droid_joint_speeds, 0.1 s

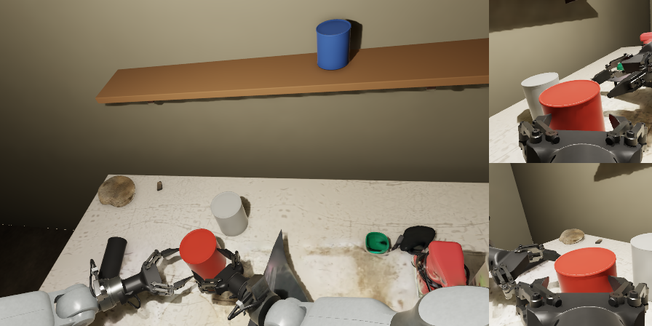R joints 12 56 -95 97 81 29 11, 486 125 112, 49 84 -25, 83 -53 -16, 89. L joints -8 -21 90 -93 -53 -35 2, 482 188 96, 62 -74 -25, -78 -60 -17, 89. Camera 157 -210 894, 64 27 -72, 18 -96 -20

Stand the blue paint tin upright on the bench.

[-0.12, -0.10, 0.16, 0.02, -0.07, -0.11, -0.01, 0.00, -0.01, 0.03, 0.00, 0.01, -0.01, 0.02, 0.04, 0.00]
